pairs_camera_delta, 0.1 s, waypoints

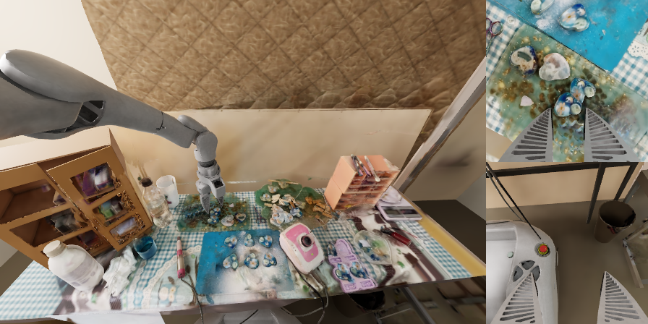R 365 681 453, -2 42 91, 100 3 0, 119. L -128 198 732, 0 82 58, -82 33 -46, 54. Base. Camera 618, 0 -81 -58

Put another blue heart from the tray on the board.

R: rotation rx=+0.0 ry=+0.1 rz=+0.0 | L: position x=+0 y=+4 z=+4 rotation rx=+0.0 ry=-0.6 rz=-0.4 grip=-1 | base forward=-1 left=+1 turn_left=-0.1
